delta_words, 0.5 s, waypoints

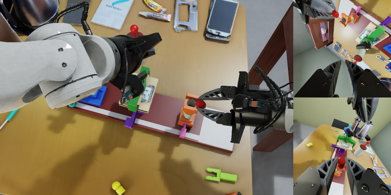R 128 650 271, -82 49 29, 15 -31 94, 19. L 0 558 354, 45 71 55, -79 60 -13, 22. Camera 834, 0 91 41, 100 0 0

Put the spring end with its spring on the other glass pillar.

R left 3 down 9 away 20 tipnear 12 cw 4 tipleft 16 close 19 L right 0 open 1
